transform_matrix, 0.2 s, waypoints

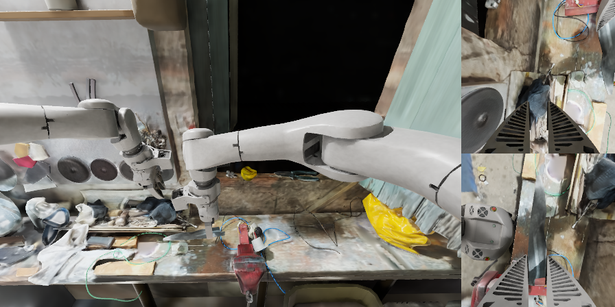R 498 105 150, 11 1 -99, 98 14 11, 34. L 619 297 226, 31 -6 -95, -95 -12 -30, 33. Base. Camera 57 24 700, 88 0 -48, 0 -100 -1
right matrix: -0.143 0.984 0.108 0.498 0.990 0.143 0.012 0.105 -0.004 0.108 -0.994 0.150; gripper: 0.034
left matrix: 0.092 -0.946 0.312 0.619 -0.992 -0.115 -0.057 0.297 0.090 -0.304 -0.949 0.226; gripper: 0.033
base: 0.000 0.000 0.000

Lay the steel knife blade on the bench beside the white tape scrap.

right matrix: -0.143 0.984 0.108 0.498 0.990 0.143 0.012 0.110 -0.004 0.108 -0.994 0.112; gripper: 0.027
left matrix: 0.092 -0.946 0.312 0.619 -0.992 -0.115 -0.056 0.297 0.089 -0.304 -0.948 0.226; gripper: 0.034
